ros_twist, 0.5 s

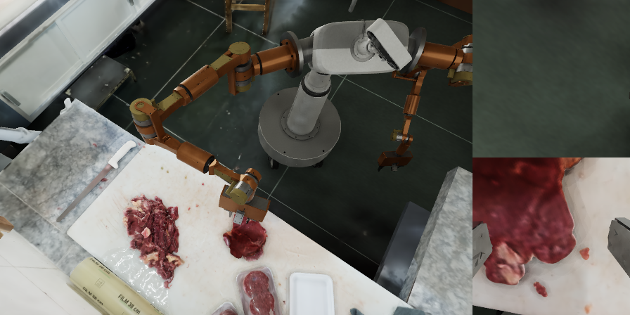R 745 -440 84, 21 -13 -97, -37 -93 4, 55. L 378 462 -520, 24 -1 -97, 0 -100 1, 84. Base. Head -47 40. Camera 948 -459 1141, -38 1 -93, 4 100 0

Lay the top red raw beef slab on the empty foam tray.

right_twist: {linear: {x: -0.065, y: 0.108, z: -0.033}, angular: {x: 0.06, y: -0.04, z: 0.06}}
right_gripper: {position: 0.055}
left_twist: {linear: {x: 0.000, y: 0.000, z: 0.000}, angular: {x: 0.00, y: 0.00, z: 0.00}}
left_gripper: {position: 0.084}
cmd_vel: {linear: {x: 0.000, y: 0.000}, angular: {z: 0.000}}
head: {pan: 0.00, tilt: 0.00}
